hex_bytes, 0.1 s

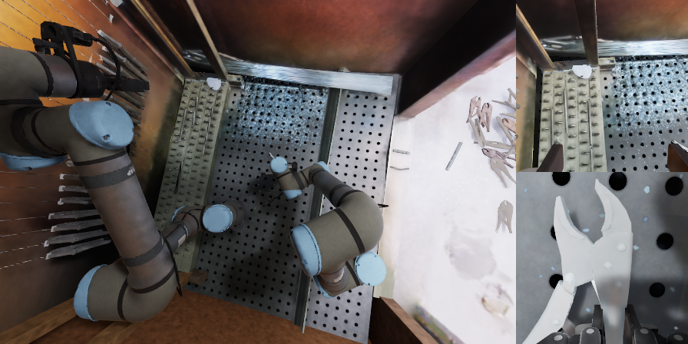R -31 1124 121, 1 100 -2, -8 -2 -100, 21. L -416 448 309, 13 88 46, 97 -1 -25, 87. Camera 1165, -14 98 11, 99 14 0

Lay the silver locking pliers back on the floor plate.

8017FD816800800800FFF800800800800800800007
